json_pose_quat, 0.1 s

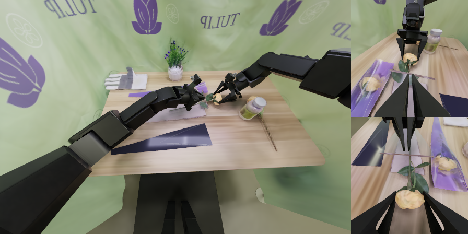R 555 -210 48, -16 71 -69, 98 21 0, 56. L 527 -114 85, 27 -89 -36, -95 -30 3, 6. Base. Camera 218 19 465, 48 -2 -88, -2 -100 1
{"right": {"position": [0.555, -0.210, 0.048], "rotation": [0.307, -0.577, -0.716, -0.246], "gripper": 0.056}, "left": {"position": [0.527, -0.114, 0.085], "rotation": [0.346, 0.670, -0.481, 0.447], "gripper": 0.006}, "base": [0.000, 0.000, 0.000]}

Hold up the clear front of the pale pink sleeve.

{"right": {"position": [0.552, -0.201, 0.044], "rotation": [0.308, -0.578, -0.714, -0.246], "gripper": 0.050}, "left": {"gripper": 0.001}}
